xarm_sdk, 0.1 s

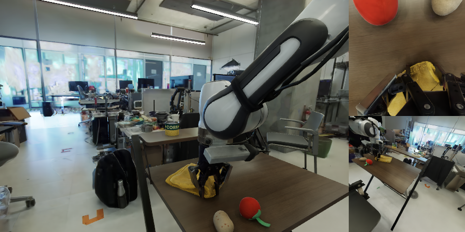R 672 243 13, -1 1 -100, 12 99 0, 48. Camera 275 550 345, 90 -41 -17, -41 -91 2
arm.set_servo_cartesian([671.5, 243.5, 13.4, 179.7, -0.7, 173.1])
arm.set_gripper_position(452)

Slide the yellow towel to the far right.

arm.set_servo_cartesian([670.7, 230.0, 18.9, 179.8, -0.3, 173.1])
arm.set_gripper_position(70)
